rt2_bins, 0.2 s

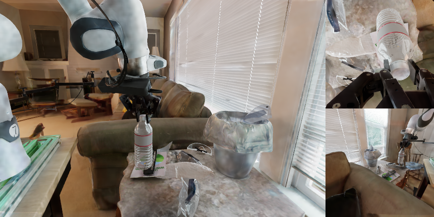R 405 41 311, 17 28 -94, -85 53 1, 33. Camera 326 -478 483, 26 93 -25, 96 -27 2

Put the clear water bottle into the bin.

0 148 134 144 129 129 99 255
